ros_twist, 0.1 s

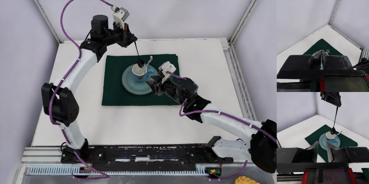R 286 -25 252, 70 71 -8, 71 -70 0, 31. L 475 48 317, 60 -76 -27, -74 -65 20, 3. Camera -168 6 957, 48 3 -87, 0 -100 -3

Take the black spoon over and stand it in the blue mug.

right_twist: {linear: {x: 0.000, y: 0.000, z: 0.000}, angular: {x: 0.00, y: 0.00, z: 0.00}}
right_gripper: {position: 0.032}
left_twist: {linear: {x: 0.006, y: 0.000, z: -0.009}, angular: {x: 0.00, y: 0.00, z: 0.00}}
left_gripper: {position: 0.000}
